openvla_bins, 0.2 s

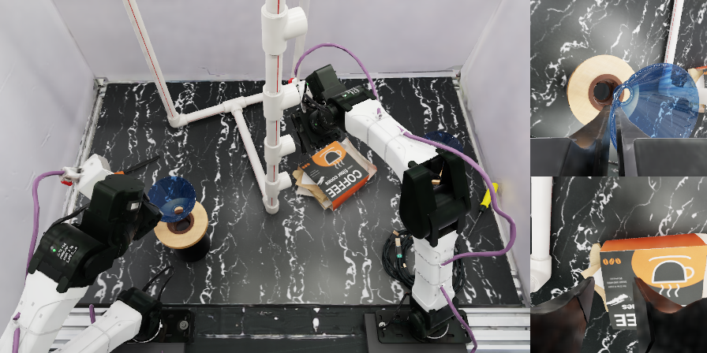R 112 -78 1020, -29 13 95, 86 -40 32, 35. L -223 61 796, -6 -33 94, 78 -60 -16, 5. Camera 976, -2 -50 -86

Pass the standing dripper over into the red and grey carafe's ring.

124 122 136 131 128 123 102 128 128 127 128 128 128 0
